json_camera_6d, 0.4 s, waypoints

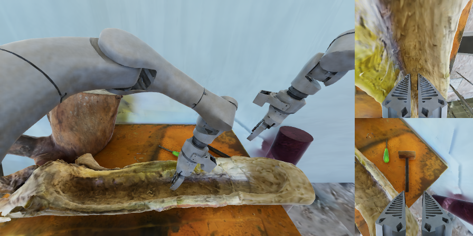R 362 77 621, -17 66 73, 66 -47 58, 60. L -16 285 555, -39 82 42, -11 41 -91, 22. Base. Camera 581, 1 -87 -50
{"right": {"position": [0.362, 0.077, 0.621], "rotation": [-0.731, -0.585, 0.352, 0.659, -0.474, 0.584], "gripper": 0.060}, "left": {"position": [-0.016, 0.285, 0.555], "rotation": [0.915, 0.398, 0.068, -0.110, 0.407, -0.907], "gripper": 0.022}, "base": [0.000, 0.000, 0.000]}

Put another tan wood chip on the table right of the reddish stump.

{"right": {"position": [0.362, 0.077, 0.621], "rotation": [-0.731, -0.585, 0.352, 0.659, -0.473, 0.585], "gripper": 0.060}, "left": {"position": [-0.015, 0.283, 0.558], "rotation": [0.916, 0.395, 0.071, -0.108, 0.413, -0.904], "gripper": 0.017}, "base": [0.000, 0.000, 0.000]}
